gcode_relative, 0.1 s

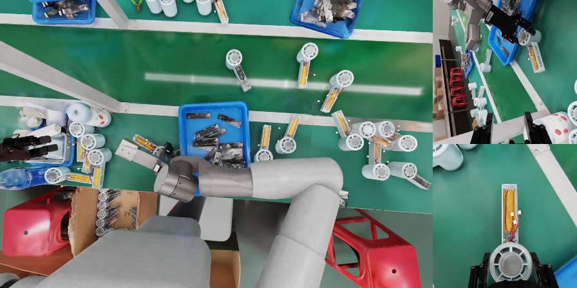R 259 72 67, 20 44 -88, 90 -44 -1, 57. L 272 315 245, 32 -81 -50, -40 36 -84, 45. Camera 287 -134 726, 3 2 -100, 7 -100 -2

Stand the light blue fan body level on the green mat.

T1 G91 G1 X0.1 Y0.3 Z-1.6 A0.0 B0.0 C0.0 S16.4
T2 G91 G1 X0.0 Y0.0 Z0.0 A0.0 B0.0 C0.0 S45.7
